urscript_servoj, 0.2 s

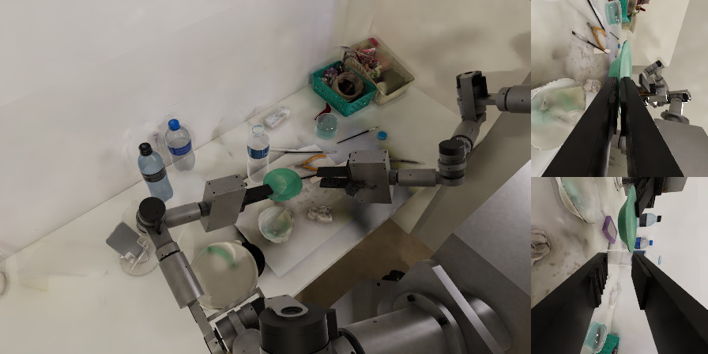R joints 144 -83 -150 -115 -7 79 -18, 349 -8 150, 76 54 -35, 34 13 93, 28. L joints 46 97 -111 -66 -73 97 -13, 411 134 144, -18 -95 -27, -5 -26 96, 3. Camera -4 467 952, 45 -36 -81, -63 -78 0
servoj([2.5152, -1.4406, -2.6110, -2.0005, -0.1251, 1.3809, -0.3205]) # right
rq_move(155) # right
servoj([0.8086, 1.6865, -1.9391, -1.1589, -1.2766, 1.6921, -0.2306]) # left
rq_move(245) # left

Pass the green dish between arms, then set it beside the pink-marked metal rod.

servoj([2.4841, -1.4085, -2.6170, -1.9949, -0.1412, 1.2076, -0.4226]) # right
rq_move(161) # right
servoj([0.8137, 1.6794, -1.9297, -1.1642, -1.2831, 1.6892, -0.2378]) # left
rq_move(255) # left
